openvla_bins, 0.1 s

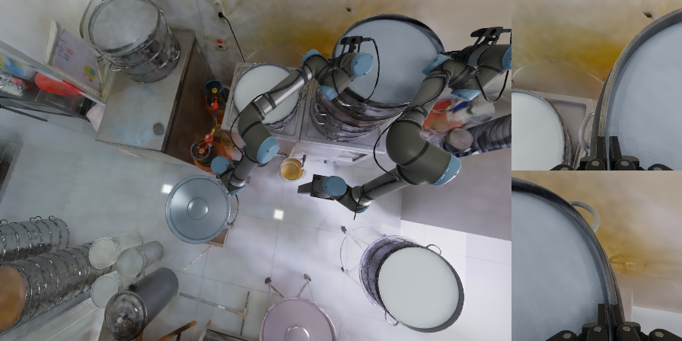R 928 -572 818, 8 -60 79, 100 0 -10, 6. L 421 -576 865, 8 -60 79, 100 1 -10, 6. Camera 1308, -10 -14 -99

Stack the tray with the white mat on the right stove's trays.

128 128 130 129 127 128 1 128 128 130 129 128 128 0
